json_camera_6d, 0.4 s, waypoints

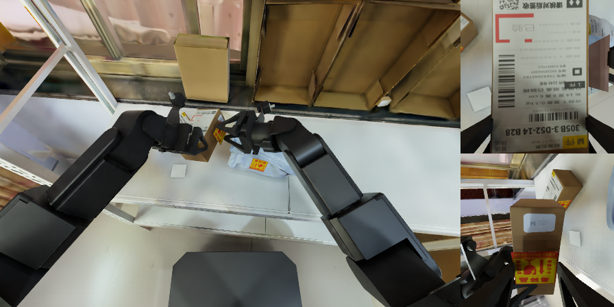R -15 -58 551, -87 -9 48, 35 57 74, 47. L -99 -21 550, 46 20 86, 87 9 -48, 72. Base. Camera 651, 0 -50 -87
{"right": {"position": [-0.015, -0.058, 0.551], "rotation": [0.342, -0.818, 0.463, 0.351, 0.568, 0.744], "gripper": 0.047}, "left": {"position": [-0.099, -0.021, 0.550], "rotation": [0.172, -0.976, 0.136, 0.871, 0.086, -0.484], "gripper": 0.072}, "base": [0.000, 0.000, 0.000]}

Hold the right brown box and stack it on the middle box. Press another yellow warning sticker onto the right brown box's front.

{"right": {"position": [-0.018, -0.054, 0.551], "rotation": [0.341, -0.817, 0.465, 0.351, 0.569, 0.744], "gripper": 0.044}, "left": {"position": [-0.099, -0.021, 0.550], "rotation": [0.172, -0.976, 0.137, 0.871, 0.086, -0.484], "gripper": 0.055}, "base": [0.000, 0.000, 0.000]}
